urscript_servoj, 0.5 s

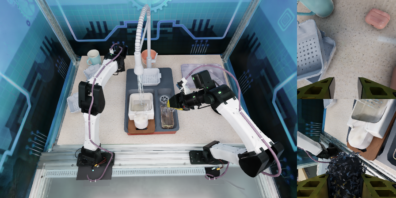R joints 26 66 70 -61 -43 29, 184 -90 274, 6 79 -62, 21 -61 -76, 31. L joints -16 126 114 -51 -28 -21, 529 231 145, 52 35 -78, 26 -93 -24, 28. Camera -166 13 940, 50 0 -86, -1 -100 -1
servoj([0.4546, 1.1445, 1.2220, -1.0675, -0.7442, 0.5131]) # right
rq_move(171) # right
servoj([-0.2836, 2.2009, 1.9885, -0.8883, -0.4944, -0.3681]) # left
rq_move(179) # left

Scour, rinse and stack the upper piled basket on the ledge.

rq_move(254) # right
servoj([-0.2563, 2.2528, 2.0902, -1.0155, -0.6180, -0.5402]) # left
rq_move(178) # left
